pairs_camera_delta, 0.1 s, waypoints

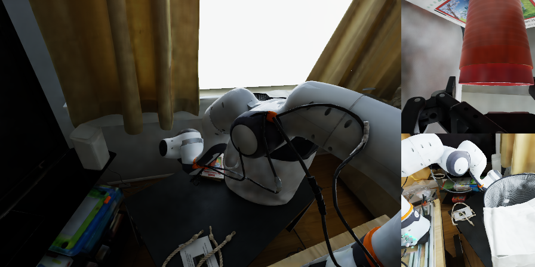R 66 91 1050, 64 9 76, -63 -50 59, 88. Camera 859, 6 -78 -62

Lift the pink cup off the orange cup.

position x=-2 y=+2 z=+0 rotation rx=+0.6 ry=+0.2 rz=+0.0 grip=-40
